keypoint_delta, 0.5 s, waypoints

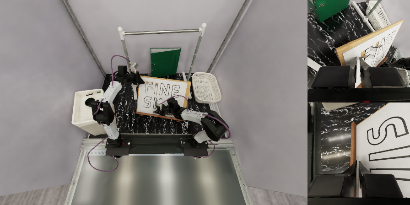R 2 849 413, -88 43 21, 20 -8 98, 2. L -105 705 619, 77 43 48, 64 -48 -60, 4. Camera 959, -2 86 51, 100 2 0

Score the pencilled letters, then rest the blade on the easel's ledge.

R504518496502503502501505494 L497499496498504503491507507
